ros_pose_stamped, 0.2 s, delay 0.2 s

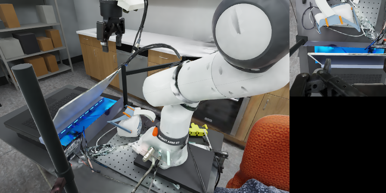R 283 -25 457, 7 0 -100, -9 100 0, 88. Camera -124 478 634, 40 -75 -53, -88 -47 0
pose: {position: {x: 0.2835, y: -0.0246, z: 0.4573}, orientation: {x: -0.044, y: 0.998, z: 0.000, w: 0.036}}
gripper: {position: 0.0880}

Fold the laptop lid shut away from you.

pose: {position: {x: 0.2815, y: -0.0102, z: 0.4629}, orientation: {x: -0.056, y: 0.998, z: 0.002, w: 0.033}}
